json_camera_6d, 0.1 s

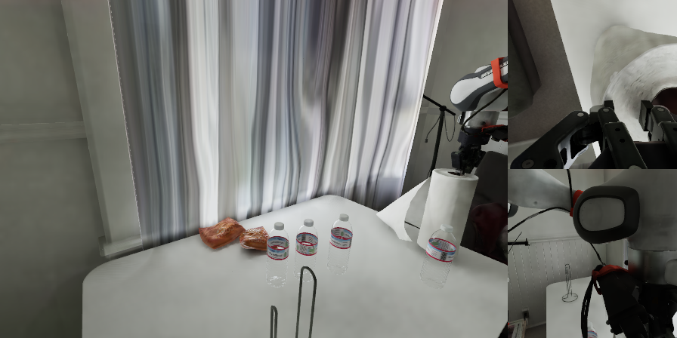R 704 25 830, -1 96 29, -94 9 -33, 27. Camera 547, 2 -95 -30
{"arm": {"position": [0.704, 0.025, 0.830], "rotation": [0.346, 0.277, -0.896, -0.938, 0.091, -0.334], "gripper": 0.027}}

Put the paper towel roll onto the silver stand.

{"arm": {"position": [0.704, 0.015, 0.825], "rotation": [0.344, 0.282, -0.896, -0.939, 0.091, -0.332], "gripper": 0.000}}
